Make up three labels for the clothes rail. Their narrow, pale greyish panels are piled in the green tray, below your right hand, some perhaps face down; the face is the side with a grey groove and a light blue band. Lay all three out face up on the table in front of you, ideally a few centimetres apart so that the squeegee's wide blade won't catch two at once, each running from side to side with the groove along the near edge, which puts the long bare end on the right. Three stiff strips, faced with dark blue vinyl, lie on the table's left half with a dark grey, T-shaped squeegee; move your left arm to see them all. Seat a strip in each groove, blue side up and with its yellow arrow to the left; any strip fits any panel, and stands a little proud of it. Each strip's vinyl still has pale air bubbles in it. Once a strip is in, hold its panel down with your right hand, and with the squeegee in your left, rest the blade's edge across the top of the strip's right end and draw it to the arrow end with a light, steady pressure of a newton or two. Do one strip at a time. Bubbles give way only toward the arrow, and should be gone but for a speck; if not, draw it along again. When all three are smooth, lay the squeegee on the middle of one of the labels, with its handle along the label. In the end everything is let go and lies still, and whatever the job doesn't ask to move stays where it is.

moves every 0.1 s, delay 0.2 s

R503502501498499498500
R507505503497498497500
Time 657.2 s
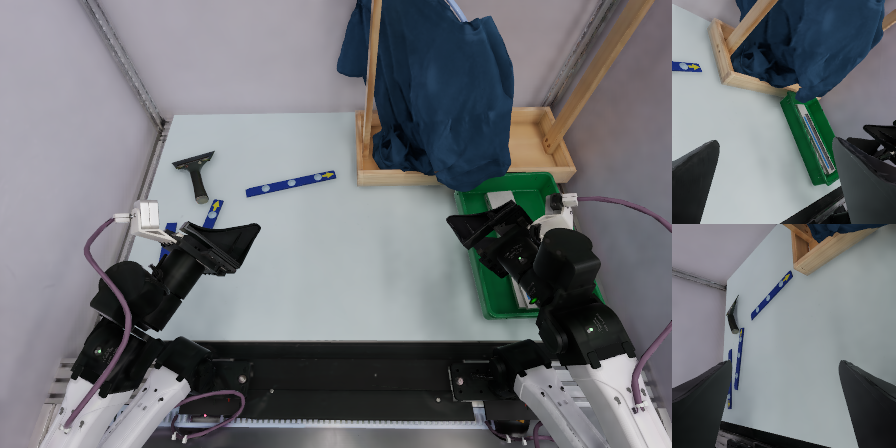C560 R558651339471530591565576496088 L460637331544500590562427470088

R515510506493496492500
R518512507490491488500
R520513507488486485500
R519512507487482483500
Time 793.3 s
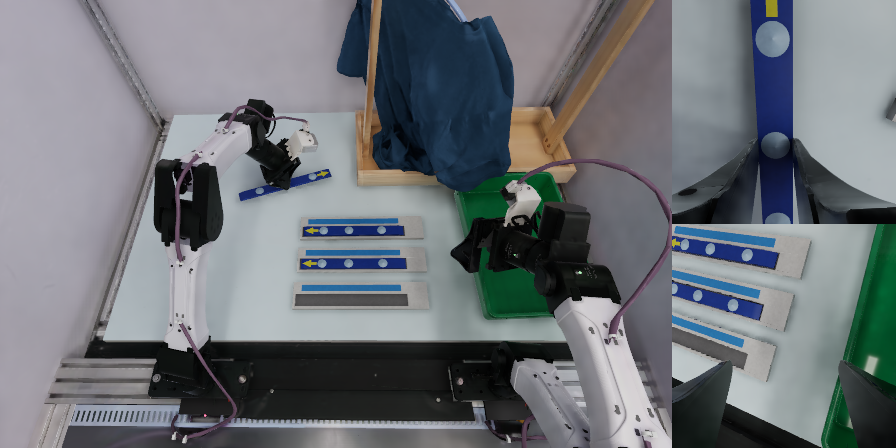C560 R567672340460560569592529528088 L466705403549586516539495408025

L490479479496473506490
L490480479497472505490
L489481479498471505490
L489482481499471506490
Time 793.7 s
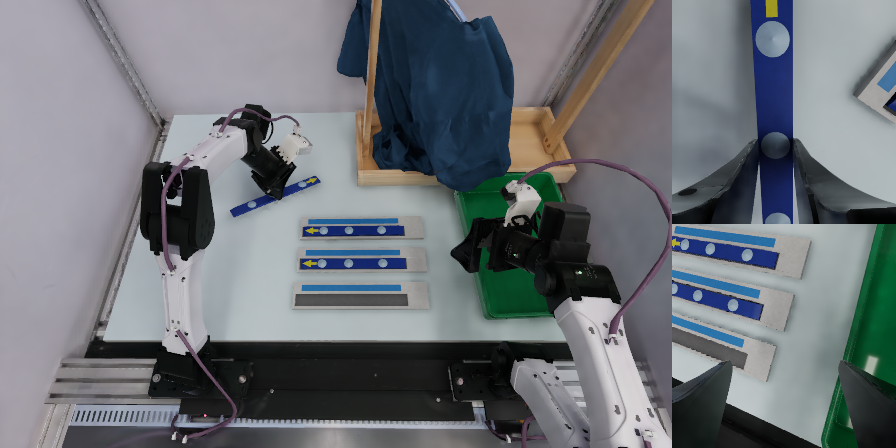C560 R567672340460560569592529528088 L462703393538591516560489421025

L489482482500471506490
L489484482500471506490
L489485481501470506490
L488486481502470506490
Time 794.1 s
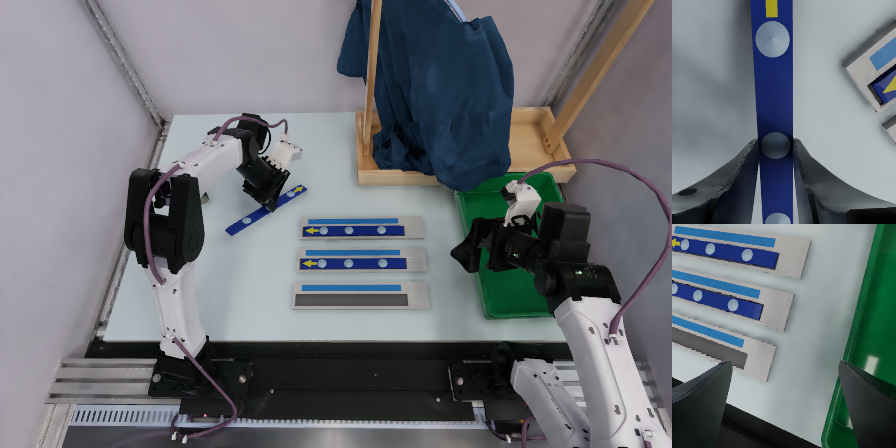C560 R567672340460560569592529528088 L457702383526595517579489439025

L489486481504470506490
L489486481504470506490
L489487482505469506490
L488488482505469506490
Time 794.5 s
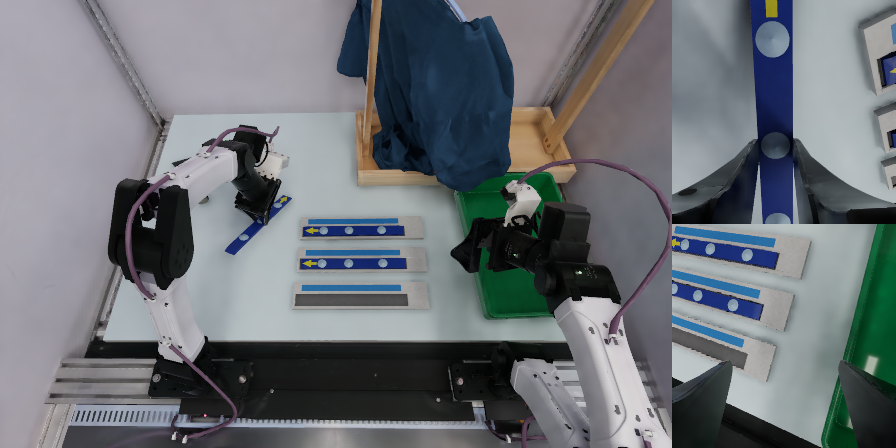C560 R567672340460560569592529528088 L453701371513598518594493466025

L487489481507469506490
L487490481507469506490
L487489482509469506490
L487489483509469506490
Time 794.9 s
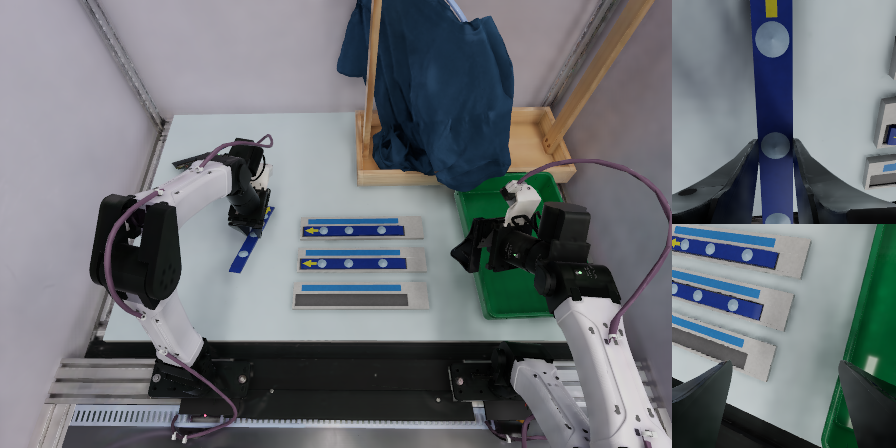C560 R567672340460560569592529528088 L449700361501598519600500492025

L486491483510469507490
L486492482510469507490
L486496484511469507490
L487498487512469507490
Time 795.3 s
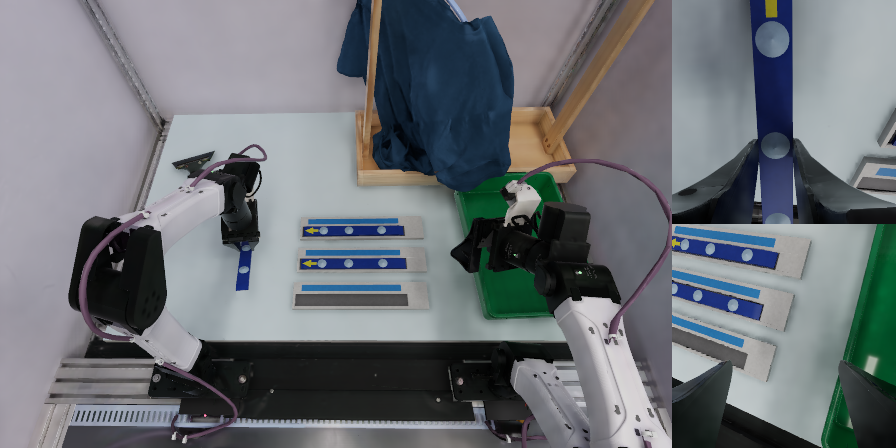C560 R567672340460560569592529528088 L445699352490597521598506519025

L488502490512469507490
L489504494513469508490
L490506496514469508490
L489506496516469508490
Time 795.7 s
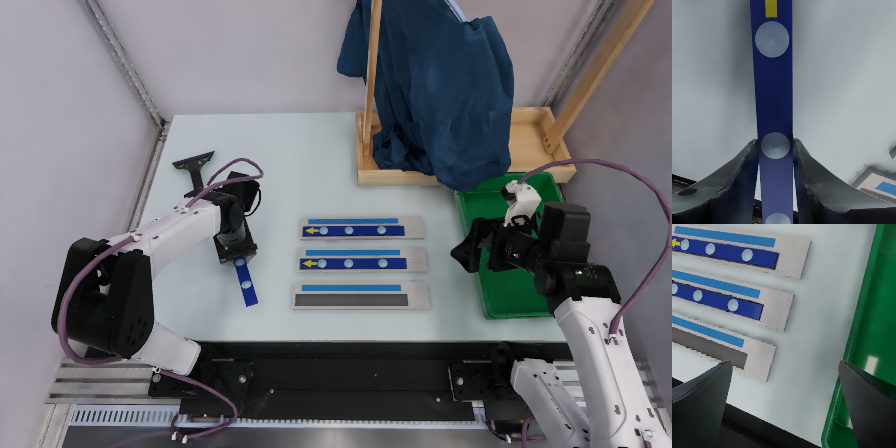C560 R567672340460560569592529528088 L442701345480595522590510542025

L489505496517469507490
L488504497519470507490
L489503499519471507490
L490503501518474508490
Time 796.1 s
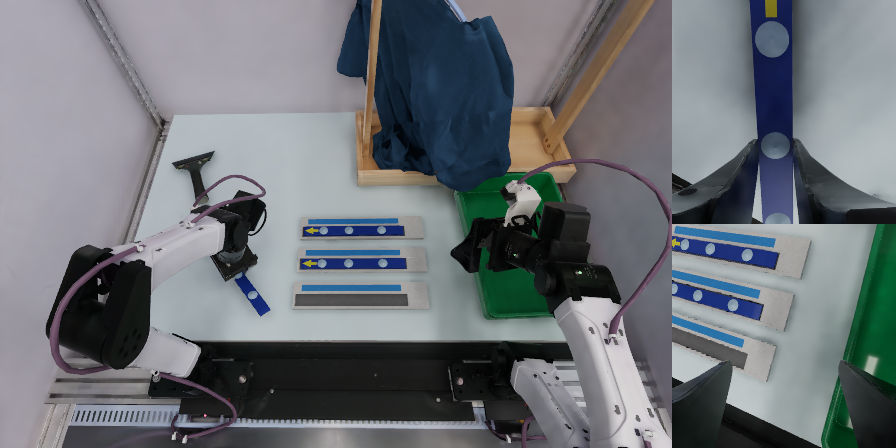C560 R567672340460560569592529528088 L440706339468592522575511565025

L491501503516477507490
L492501506514483506490
L492501506512487505490
L493502506510490505490
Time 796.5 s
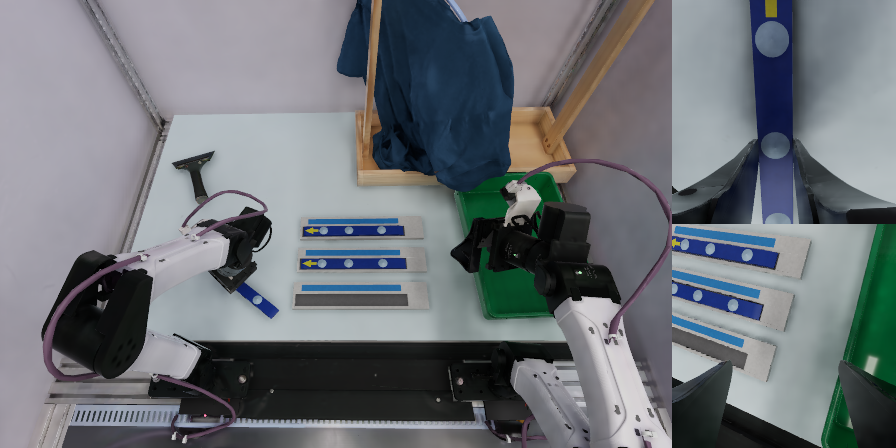C560 R567672340460560569592529528088 L438709336458587523557506582025

L494501507509492505490
L495501507507495504490
L495502507505497504490
L496501507504498504490
